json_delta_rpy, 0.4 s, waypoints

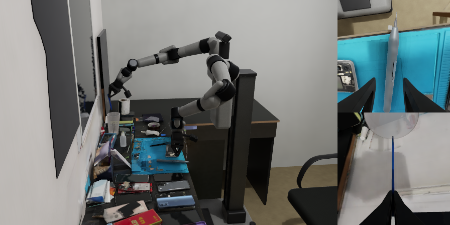R 659 -204 264, 54 -21 -81, 36 93 0, 3. L 281 238 62, -2 -1 -100, 14 99 -2, 34. Camera 499 1796 872, -10 -93 -34, -99 11 0

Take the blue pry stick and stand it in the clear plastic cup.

{"right": {"position": {"x": -0.8, "y": 2.1, "z": -0.8}, "rotation": {"roll": 0.4, "pitch": 0.2, "yaw": 0.1}, "grip": 0.00}, "left": {"position": {"x": -12.9, "y": 2.0, "z": -19.7}, "rotation": {"roll": 1.0, "pitch": -1.4, "yaw": -4.5}, "grip": 0.39}}
